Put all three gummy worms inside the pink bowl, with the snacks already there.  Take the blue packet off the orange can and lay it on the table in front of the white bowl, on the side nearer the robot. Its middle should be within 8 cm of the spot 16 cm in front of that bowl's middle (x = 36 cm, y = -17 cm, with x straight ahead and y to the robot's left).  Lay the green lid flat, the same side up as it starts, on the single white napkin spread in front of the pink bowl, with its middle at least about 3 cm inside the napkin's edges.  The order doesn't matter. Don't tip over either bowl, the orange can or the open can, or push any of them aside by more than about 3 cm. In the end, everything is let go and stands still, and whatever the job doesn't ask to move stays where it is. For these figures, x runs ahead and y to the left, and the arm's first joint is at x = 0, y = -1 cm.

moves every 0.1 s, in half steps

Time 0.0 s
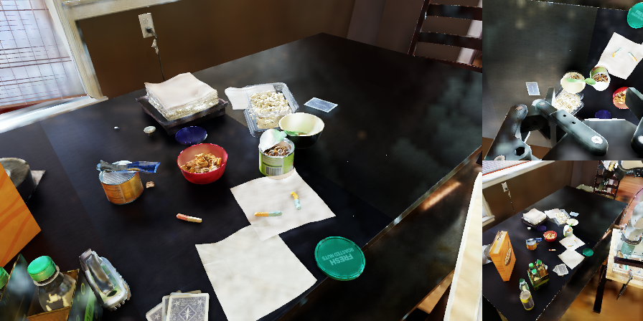C536 R568510383494598519427509432087e654466284

R487526499498506501460
R473552498496510502460
R460576498494516502460
R453590496494518502460
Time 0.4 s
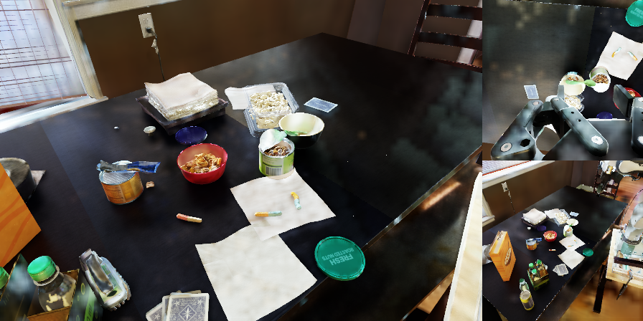C536 R565516383494598518425507435059e652465285

R450594495494520501468
R460572498494516502478
R460570498494518502489
R461570499494518502500
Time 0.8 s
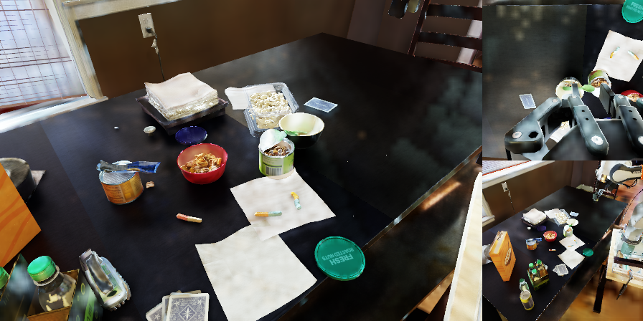C536 R559528382495599515420506440032e649461288

R456580499494520502500
R464566498494518502500
R462570499494518502500
R461572499494518502500
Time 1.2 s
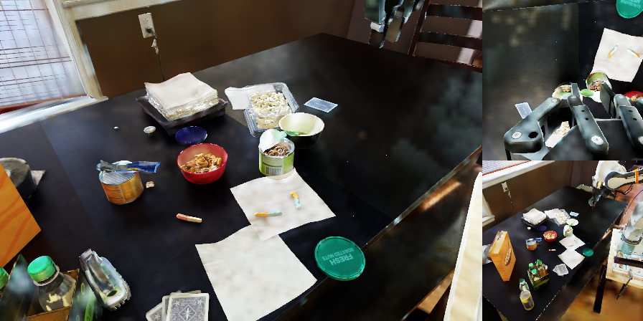C536 R554539382496599513416504446032e644457291

R454580500494520502500
R463568501494518501500
R461572499494518501500
R459574500494520501500
